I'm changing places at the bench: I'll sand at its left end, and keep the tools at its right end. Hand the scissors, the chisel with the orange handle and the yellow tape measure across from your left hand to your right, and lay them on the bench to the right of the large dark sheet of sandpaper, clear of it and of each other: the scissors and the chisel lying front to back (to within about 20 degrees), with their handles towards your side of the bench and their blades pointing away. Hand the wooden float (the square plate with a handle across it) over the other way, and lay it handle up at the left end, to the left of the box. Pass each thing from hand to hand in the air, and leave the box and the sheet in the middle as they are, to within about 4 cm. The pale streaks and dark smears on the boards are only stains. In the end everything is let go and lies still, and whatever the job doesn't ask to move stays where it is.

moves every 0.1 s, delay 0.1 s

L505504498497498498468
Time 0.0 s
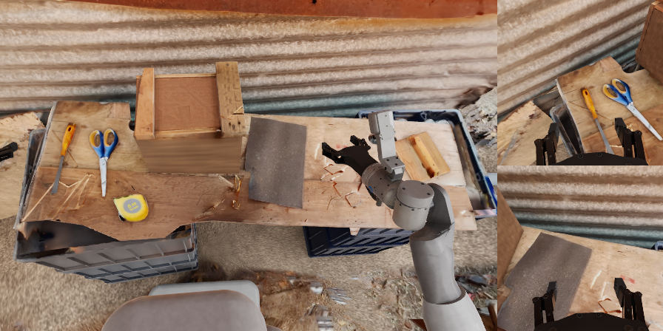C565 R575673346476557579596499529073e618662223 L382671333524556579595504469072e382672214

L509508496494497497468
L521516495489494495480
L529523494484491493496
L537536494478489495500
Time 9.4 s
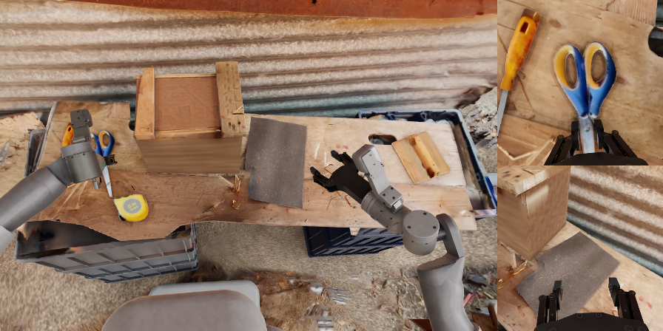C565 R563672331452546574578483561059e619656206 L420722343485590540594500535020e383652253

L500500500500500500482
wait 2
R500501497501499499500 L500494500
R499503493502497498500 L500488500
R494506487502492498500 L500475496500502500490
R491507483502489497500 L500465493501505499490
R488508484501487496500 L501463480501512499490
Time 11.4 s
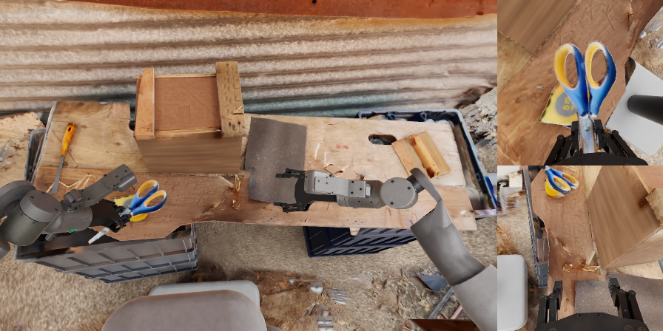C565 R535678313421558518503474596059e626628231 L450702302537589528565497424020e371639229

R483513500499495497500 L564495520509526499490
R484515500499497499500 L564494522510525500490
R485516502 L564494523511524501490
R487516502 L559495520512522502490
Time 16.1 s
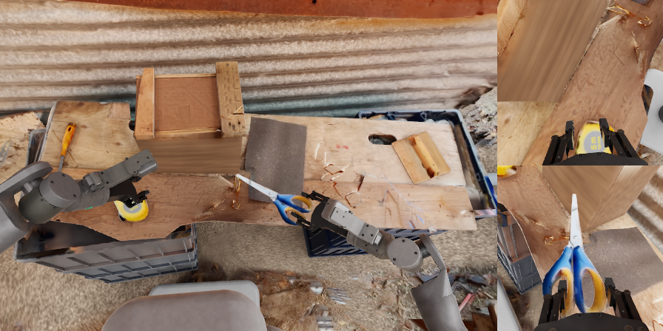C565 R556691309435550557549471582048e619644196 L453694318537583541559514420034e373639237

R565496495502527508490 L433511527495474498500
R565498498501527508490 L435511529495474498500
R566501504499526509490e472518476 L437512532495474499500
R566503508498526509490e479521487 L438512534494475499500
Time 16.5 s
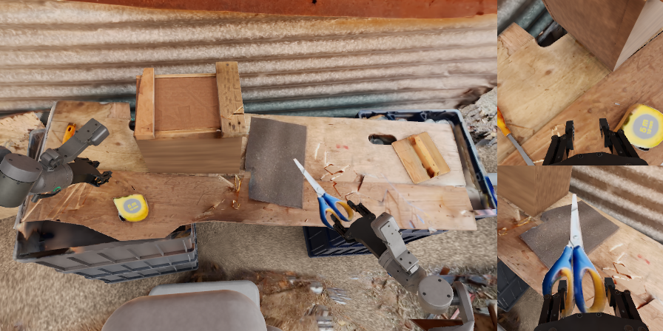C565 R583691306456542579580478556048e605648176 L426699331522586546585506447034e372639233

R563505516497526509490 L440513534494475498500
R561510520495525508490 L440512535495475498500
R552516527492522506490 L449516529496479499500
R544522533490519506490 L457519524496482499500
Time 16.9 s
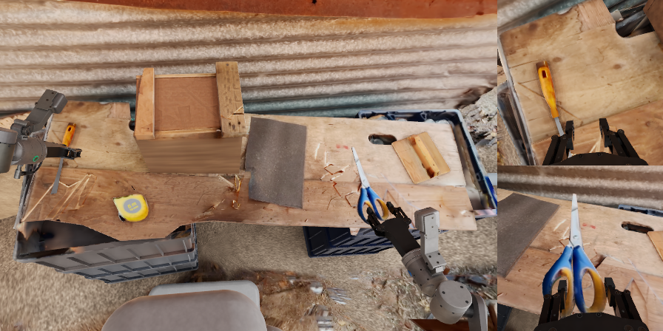C565 R610695312483545588597492523048e602655176 L403704345508589545598501479034e375642241

R529527531492513504490 L473523514497489499500e506500515
R520531527493509502490 L485526507498494500500e503498509
R509533517495505501490 L492521501499497501500
R503530510 L497515499
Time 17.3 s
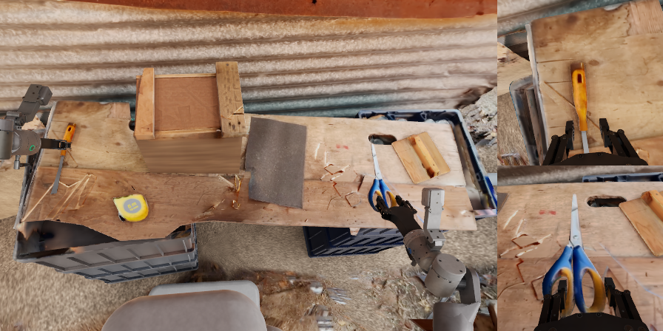C565 R622708322497555583600499504048e609661188 L394713351503590543600500493034e377643246

R500524504 L498509498
R500518502 L498505498
R499510502 L498502499
R499505502 L498502499e499492502
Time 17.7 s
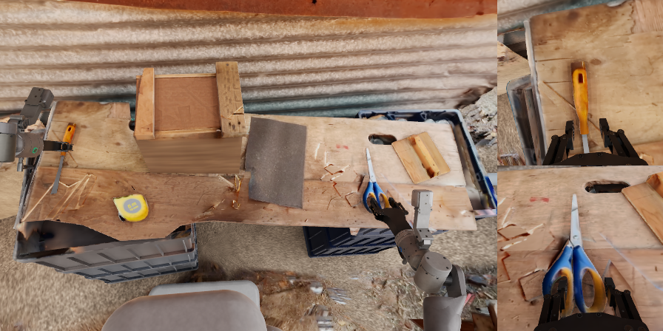C565 R623718323497556583600499504048e609663191 L394715351502590543600500494034e377643247

R500501502500500500514 L498502499e499491502
R501500502500500500510 L495500499
R500499502500500500508 L498501499
L500501499
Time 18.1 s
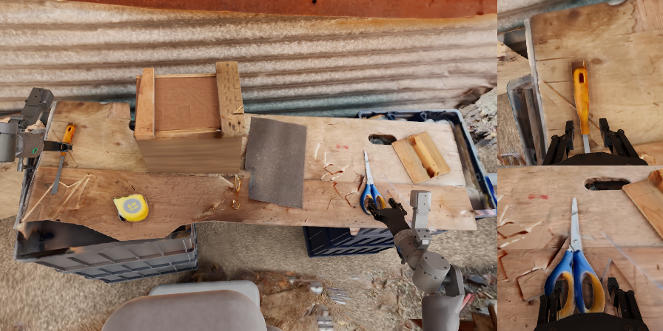C565 R623719323497556583600499504057e609663191 L393716351502590543600501494034e377642247

hold
hold
hold
hold
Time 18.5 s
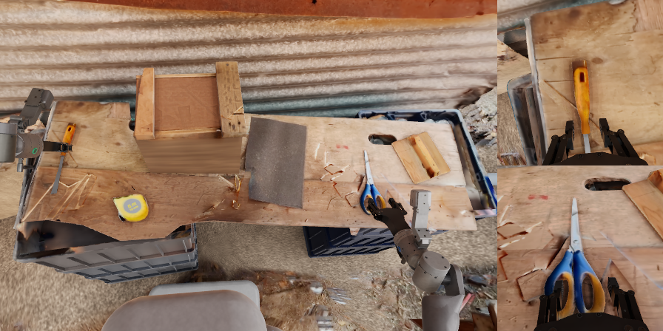C565 R623719324497556583600500504057e609663192 L393716351502590543600501494034e377641247

hold
L500503500
L499505499
L499507498
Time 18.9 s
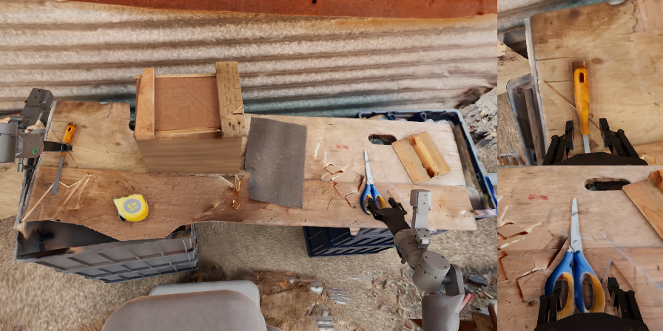C565 R623719324497556583600500504057e610663192 L393716351502590543600500494034e377641247

L498508498
L498507498
L498507499
L499508500e501496503
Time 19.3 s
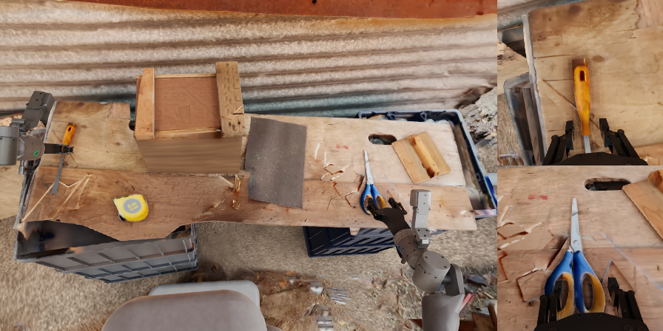C565 R623719324497556583600500504057e610663192 L393718351502590543600500494034e377642247

L500508500e501496504
L500506501
L500506501
L500504501499500500467
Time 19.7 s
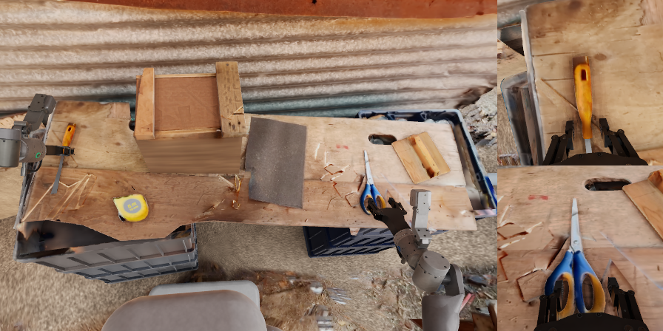C565 R623719324497556583600500504057e610663192 L393721351502590543600500494034e377641247

L500503500499500500467
L500501500500500500481
L500501500500500500486
L500501500500500500486
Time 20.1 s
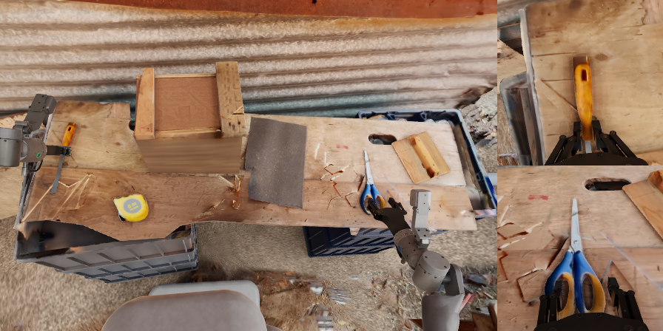C565 R623719324497556583600500504057e609663191 L393722351502590543600500494015e377641248

L501501500500500500486
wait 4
L500500500
hold
hold
hold
R500496498 L500494500
R500491497 L500488500
R496482493501498500500 L503475498500503500490
R491476490501496500500 L504464496501505501490
R478473489502490500487 L511462487502512502490
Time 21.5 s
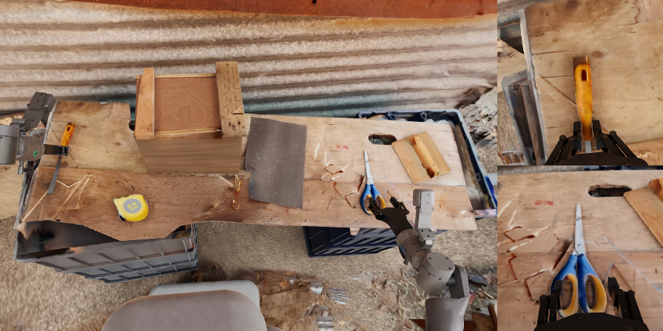C565 R621713322495556583600500506057e609661189 L393716349503591541600501492015e377639246

R465471489503484501487 L518464477501518503490
R454475488504480500492 L526472466500525504490
R446478488505477500500 L531479460500529504490
R440484488505475500500 L536486455500530504490
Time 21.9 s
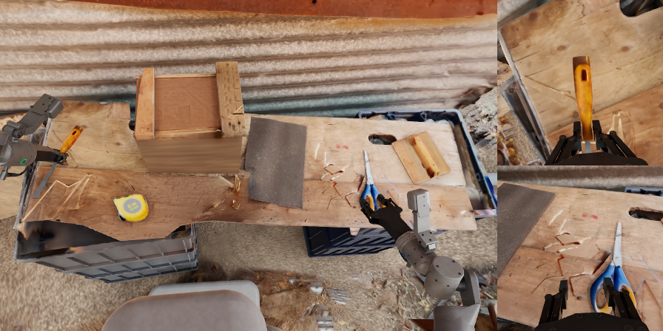C565 R604702319474551582595500531045e610656186 L401704338510591540592506462015e373634238

R440488489505474500500 L539489456501530504490
R439492488504474500500 L545493458500530504490
R439493488504474500500 L549495461500531504490
R437492488505474500500 L556497468501531503490
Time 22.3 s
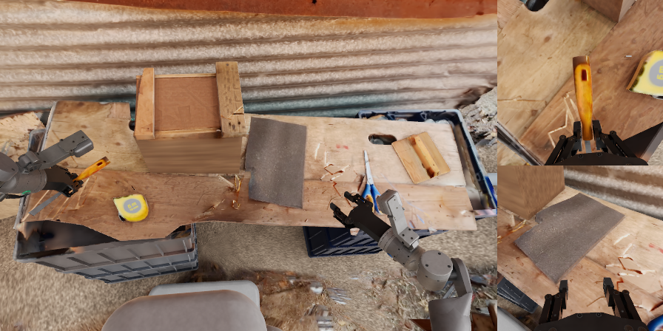C565 R578697315444545570577496564045e614652190 L418701320520592533565512425015e371632229

R438491489505474500500 L559499473501529503490
R437490488505474501500 L564499482501527502490
R438489488505474500500 L567499489501526502490
R440490488505475500500 L568498498501524502490
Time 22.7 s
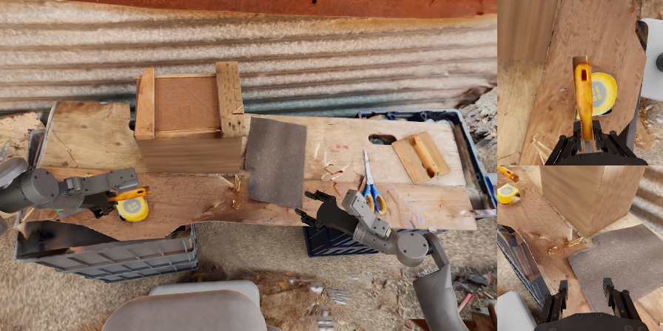C565 R552693311422541547548491587045e621647204 L442701309528593524530515406015e372631235

R441490490505477500500 L569497503501522501490
R449497495504483500500 L567496510501519500490
R456504498503487499500 L566496514500517499490e534506557
R468514499500492496500e476430582 L560495515500514499490e536507549
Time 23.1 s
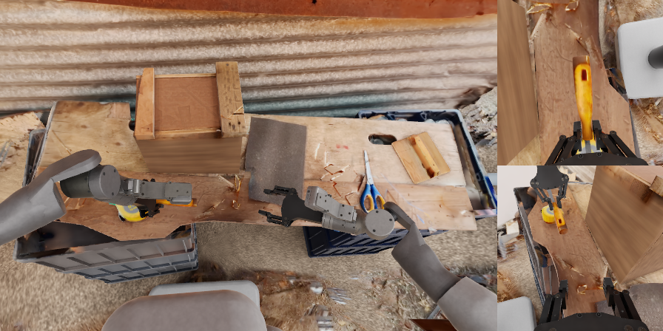C565 R528688309410535527523484596045e626630231 L471700310533593515499516401015e382630257

R471521497498495496500e477474554 L556496513499512498490
R480515498 L539497510500508499490
R488509500 L524498508500505499490
R495504501 L511498505
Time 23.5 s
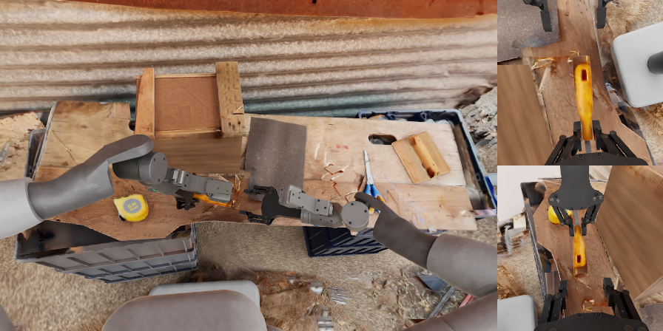C565 R517693309410538522517484597045e619615252 L491700313537593509484515402015e395632272

Re502507498 L503498503
Re504507496 L500498502
L499498501
L499499501
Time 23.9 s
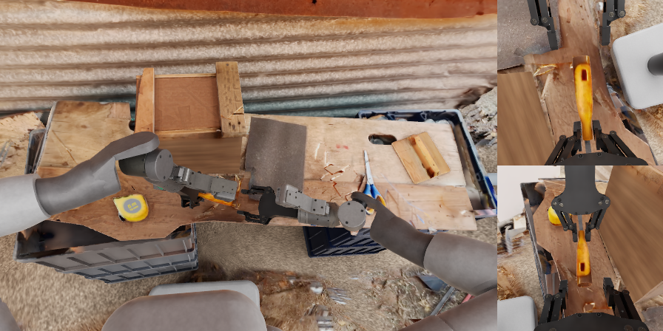C565 R516693309410538521517484597045e619616253 L493700314537592508483515403015e397632273

L500499502
L500499501
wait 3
R497501501
R494502501
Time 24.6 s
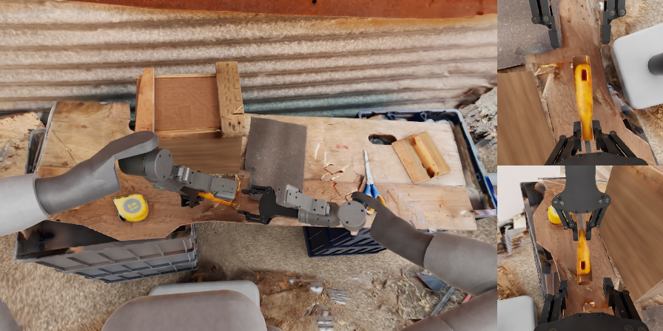C565 R516694310410538521516484597045e619616254 L492699314537592508483515403015e397631273

R489504502
R485505503e496509510
R482507502499501500500e496512511
R482508503
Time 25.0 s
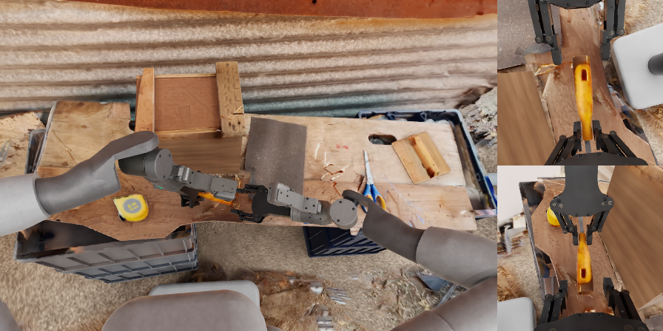C565 R512695311410538522517484597045e617617258 L492699314537592508483515403015e397631273

R482508501
R484507502
R489504501500499500460e496508507
R493503500500499500460e500508502
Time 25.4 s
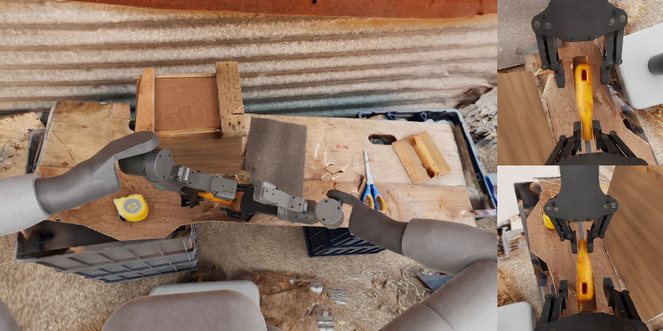C565 R505698312410539522517485597039e614619264 L492699314537592508483515403015e397631273

R497501501500501501468
R499501500500501500480
R500501500500500500480
R500501500500500500480
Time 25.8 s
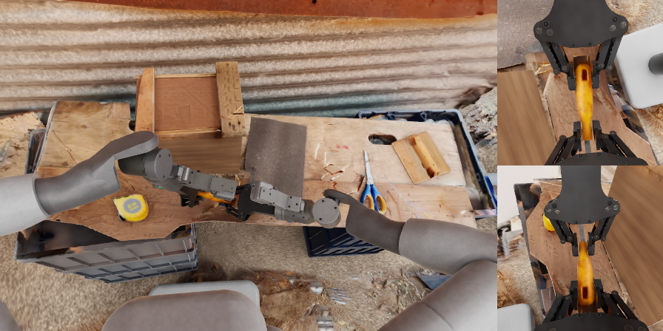C565 R504698313410538522518485597021e614621264 L492699315537592508483516403015e397631273

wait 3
L500499500500500500519
L500498500500500500519
L499493499500500500515
L497489499
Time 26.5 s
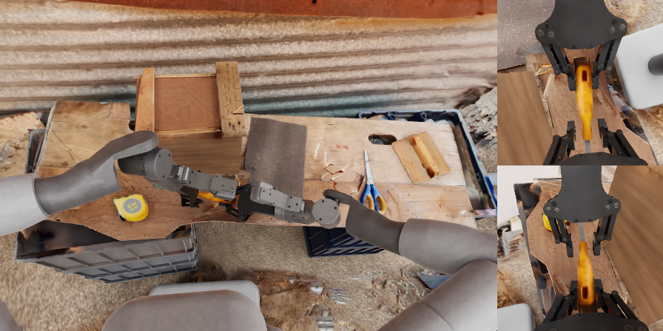C565 R504699313410538522518485597021e614621263 L493698314538592508483515403032e397631273

R508497498499502500490 L489484498500498502500
R517494497498504501490 L481481496499496503500
R533488492497507503490 L466490493498492504540
R546485489497511503490 L454501492496488506540
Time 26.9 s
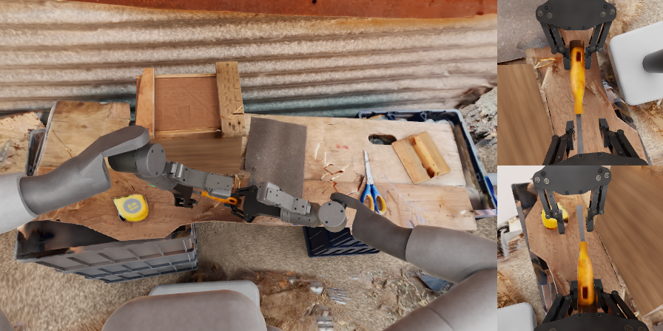C565 R510698311411538525522487597021e618623255 L487692312535593508486513402039e394627270

R556483488496515504490 L443514491493485508526
R560479486496516506490 L437521493493483509507
R562479488497518506490 L444526497493485508500
R564479490498520505490 L454528500494488506500
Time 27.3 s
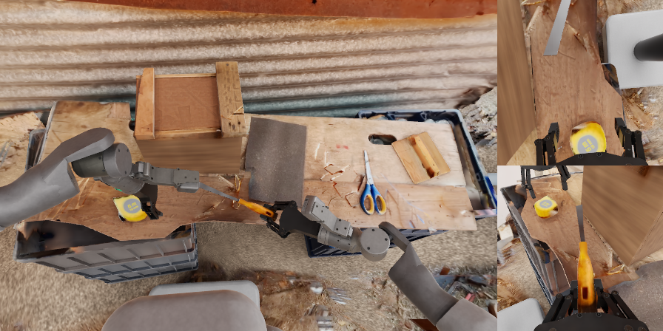C565 R533693304416537539540495592020e625636215 L465698310523597506506505400072e386627262

R567486488497521503490 L469529503496492504500
R568491488496522502490 L481530503497495503500
R566496495496525502490e459513443 L491524501498498502500
R565499502497527501490e459518455 L495517500
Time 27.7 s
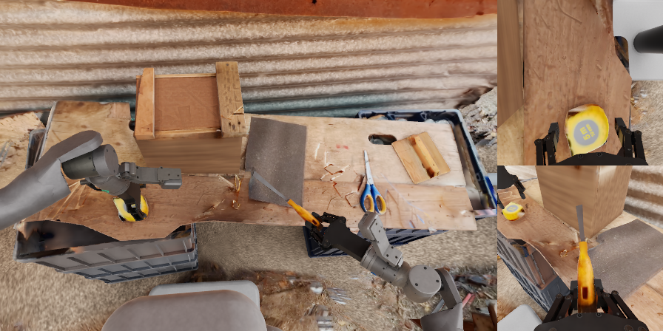C565 R561688299430536562566501575020e611644182 L455708311518598503515501401072e384629259

R556502516498529500490 L497509500e501496501
R549509526498531499490 L497505500e501493501
R532518534499529499490e488528501 L496502501
R520527540499528498490e494539514 L496501501
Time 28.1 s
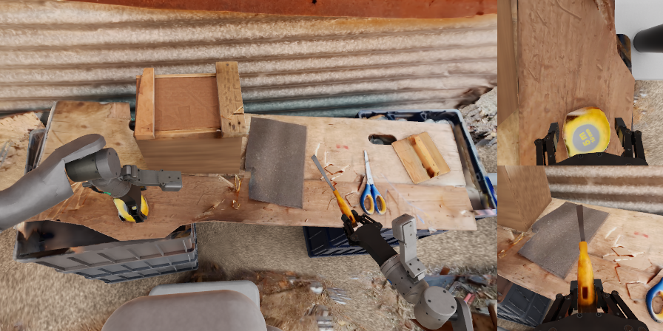C565 R586693306464541584592502538020e600651172 L454711311518598503515500401072e384629260

R506531538500523499490 L497501501
R497534533500517500490 L497502501
R495535521500510500490 L498502500
R494533512500504500490
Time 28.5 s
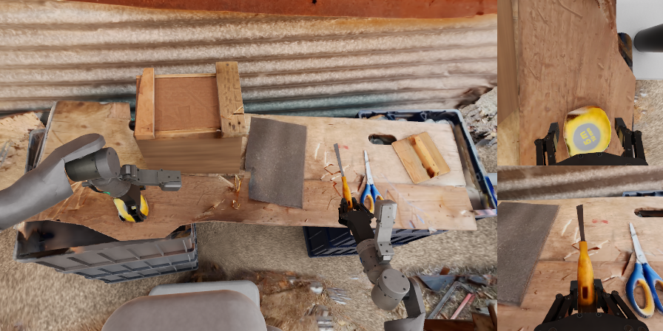C565 R591709320495543590600499505020e598666180 L454711311517598503516500401072e384628260

R498527505 Le501493500
R499520502 Le501492500
R499512501 L499499501
R499507501
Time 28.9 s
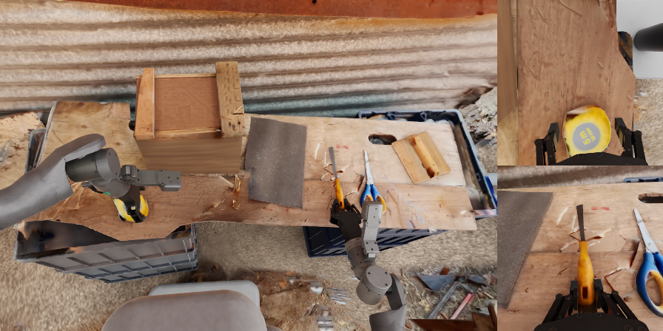C565 R591718321497543590600499504020e598670183 L454711311517599503516500401072e384627260

R499502501501500501516
R499501501501500501516
R499500501501500500513
hold
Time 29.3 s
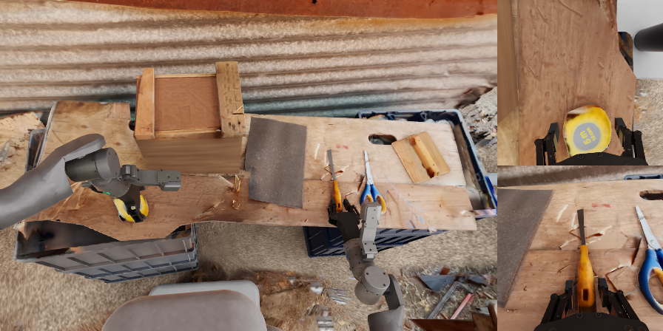C565 R590719321497543590600499504034e598671183 L454711311517598503516500401072e384627260

hold
hold
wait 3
L501502500500498500500
L501505500500497500500
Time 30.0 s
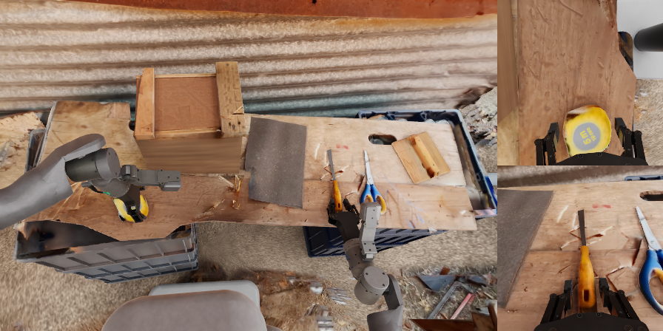C565 R590719322497542591600499504034e597671183 L454711311517599503516500401072e384627260

L502507500
L502507500
L501504500
L500504500
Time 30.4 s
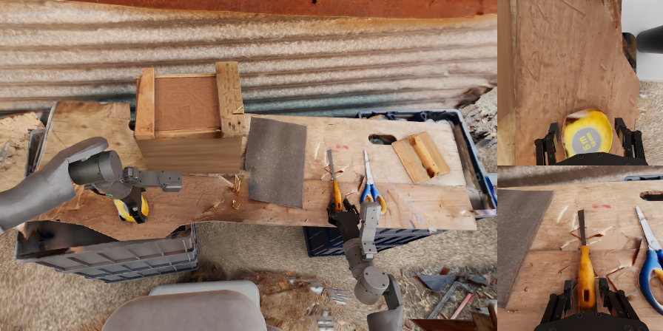C565 R590719322497542591600499504034e597671183 L454714311517599503518500402072e385628261

L500506501e501496501
L500505501e502495502
L498505501
L500506501
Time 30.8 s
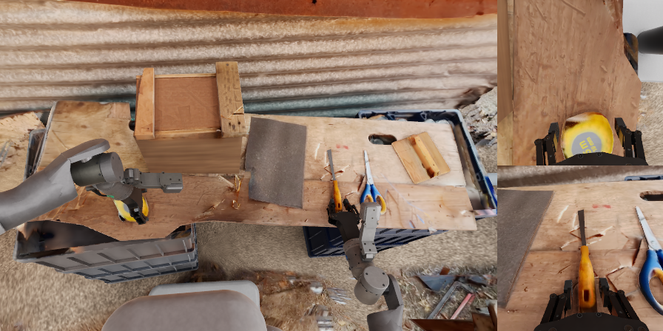C565 R590719322497542591600499504034e597671183 L454716311517598504518500402072e385627261

L500507499
L500508499
L500508500
L500507499
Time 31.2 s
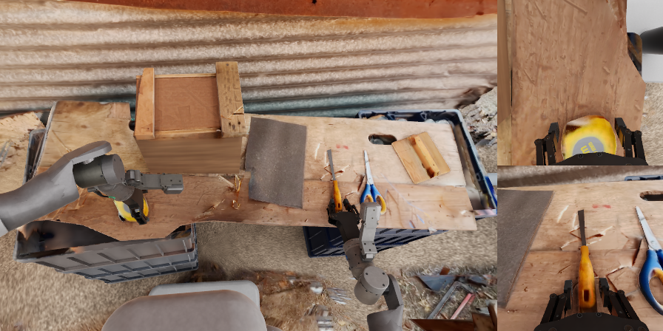C565 R590719322497542591600499504034e597671183 L454718311517598504518500402072e385628261

L499504499500499500460e501495501
L499501499500499500460e501494501
L498500501500500501460
L500500500500501500460
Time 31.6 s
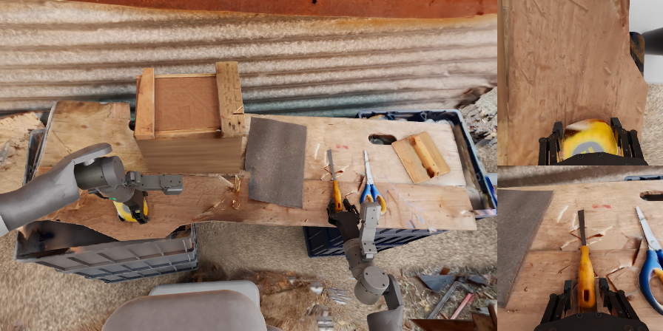C565 R590719322497542591600499504034e597671183 L454720311517598503519500402063e386627262

L500499500500500500460
hold
hold
hold
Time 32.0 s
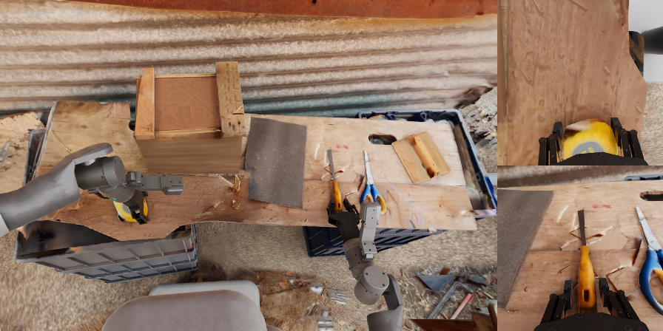C565 R590719322497542591600499504034e597671183 L454720311517599503519500402063e386627262

hold
R500497498 L500494501
R500494497 L500488501
R499486494500499501500 L504476500501499498490
R499481492 L508467499501497496490
R495476490501497503529 L520464500503493491490
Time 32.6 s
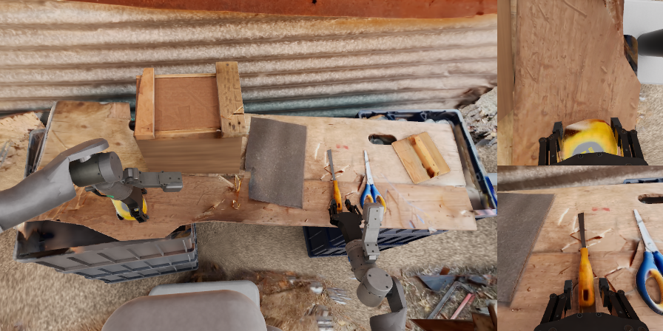C565 R590715320496542591600500504034e597669181 L455713311519598504521500402063e385626260

R491473488503494506529 L530464501505489486490
R487473487505491510518 L540471502505485481490
R484474486506489513500 L547478504505483477490e492524488
R483478485506488513500 L551485506505483476490e496524493
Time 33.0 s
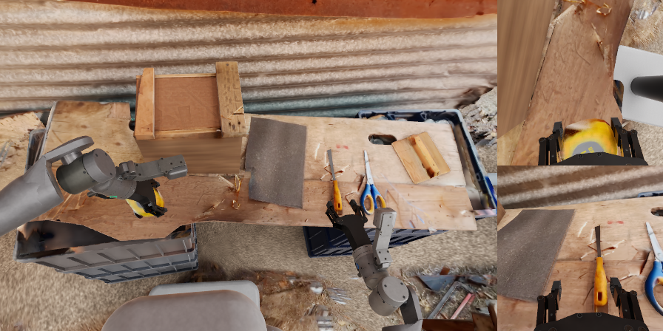C565 R585704316481535592598512515063e596664176 L469699312540591515539498408063e381630256

R484481485506488513500 L552488510504483476490
R483483485506488514500 L556491511502483475490
R482484485506488515500 L559493512501484475490
R482485485506489514500 L563494512500484476490
